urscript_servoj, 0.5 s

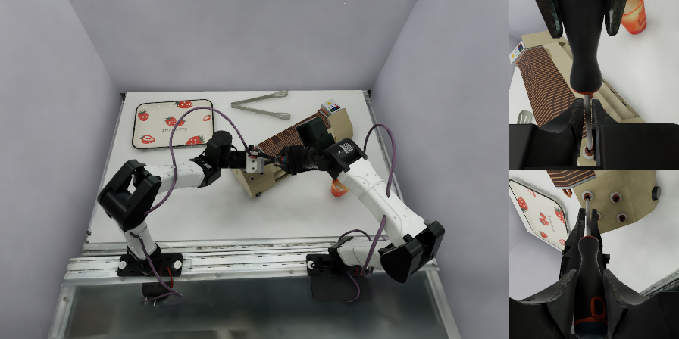R joints 33 70 73 -59 3 110, 260 -110 243, 49 26 -83, -84 -13 -53, 26. L joints -41 100 54 32 43 41, 303 -83 174, 9 -98 -16, -86 0 -51, 5. Camera -189 -6 958, 50 -3 -86, -1 -100 3
servoj([0.5697, 1.2291, 1.2810, -1.0272, 0.0490, 1.9199]) # right
rq_move(180) # right
servoj([-0.7096, 1.7408, 0.9433, 0.5661, 0.7540, 0.7186]) # left
rq_move(239) # left

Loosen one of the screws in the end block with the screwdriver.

servoj([0.5691, 1.2402, 1.2557, -0.9980, 0.0487, 1.9212]) # right
rq_move(255) # right
servoj([-0.6987, 1.7620, 0.9408, 0.5908, 0.7780, 0.7250]) # left
rq_move(245) # left
